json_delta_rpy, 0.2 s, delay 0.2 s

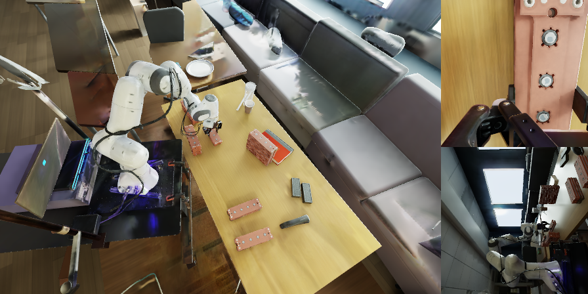R 411 358 35, 0 0 -100, 93 36 0, 61. Camera 379 -481 1173, 6 53 -84, 100 -10 1

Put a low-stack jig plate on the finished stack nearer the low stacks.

{"arm": {"position": {"x": 7.7, "y": -28.0, "z": 7.4}, "rotation": {"roll": 0.0, "pitch": 0.0, "yaw": 3.0}, "grip": 0.23}}
